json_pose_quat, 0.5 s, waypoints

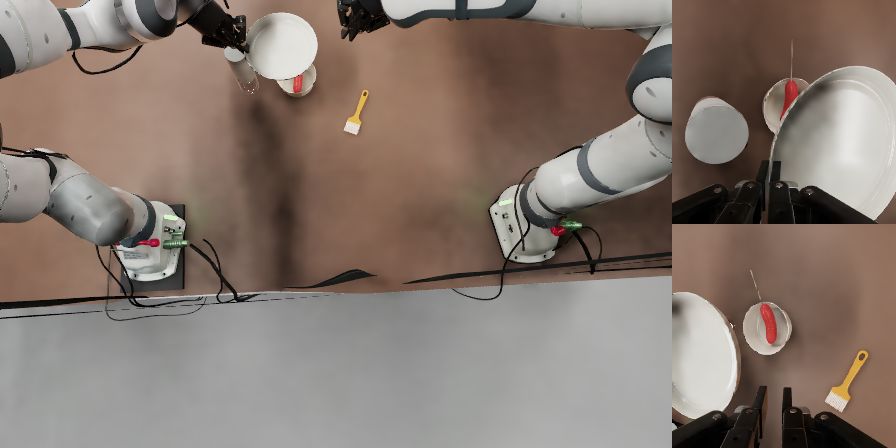R 392 -43 274, -1 42 -91, 0 -91 -42, 15. L 397 216 229, 1 -43 -90, 1 -90 43, 5. Camera -214 14 1116, 17 -1 -98, -5 -100 0
{"right": {"position": [0.392, -0.043, 0.274], "rotation": [0.213, -0.977, -0.003, 0.002], "gripper": 0.015}, "left": {"position": [0.397, 0.216, 0.229], "rotation": [0.220, 0.975, 0.005, 0.001], "gripper": 0.005}}

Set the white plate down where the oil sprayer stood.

{"right": {"position": [0.391, -0.043, 0.271], "rotation": [0.221, -0.975, -0.003, 0.002]}, "left": {"position": [0.406, 0.309, 0.234], "rotation": [0.225, 0.974, -0.016, -0.003], "gripper": 0.000}}
